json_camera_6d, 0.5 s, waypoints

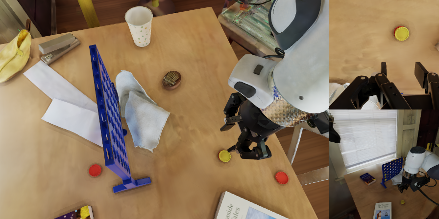R 147 66 482, -19 46 87, 22 88 -42, 47. Camera 587, -1 -44 -90
{"arm": {"position": [0.147, 0.066, 0.482], "rotation": [0.956, -0.112, 0.270, 0.221, 0.882, -0.416], "gripper": 0.047}}

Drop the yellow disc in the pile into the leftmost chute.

{"arm": {"position": [0.159, 0.106, 0.542], "rotation": [0.971, -0.217, 0.100, 0.239, 0.869, -0.433], "gripper": 0.047}}
